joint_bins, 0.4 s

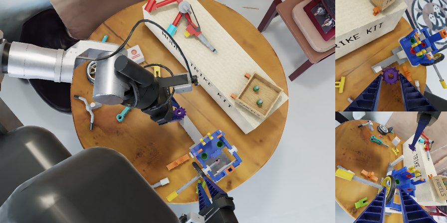R joints -12 -53 63 -84 12 -24 -102, 231 -99 164, 28 83 -48, 79 8 61, 27. L joints -15 43 -43 -105 43 44 77, 309 82 179, 32 -51 -80, -54 -79 29, 37. Camera 166 -33 1312, 11 12 -99, 74 -67 0

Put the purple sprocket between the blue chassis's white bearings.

126 117 135 106 116 142 150 67 130 132 126 119 157 112 141 0
